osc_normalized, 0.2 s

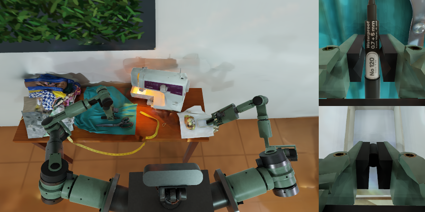R 422 -317 74, -1 64 -77, 100 2 0, 7. L 503 331 33, 1 2 -100, -100 4 -1, 15. Camera -100 42 1231, 49 -3 -87, -4 -100 1

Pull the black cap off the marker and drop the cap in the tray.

[0.000, 0.000, 0.000, -0.011, -0.003, 0.000, 1.00, 0.001, -0.001, 0.001, 0.007, 0.003, 0.004, 1.00]
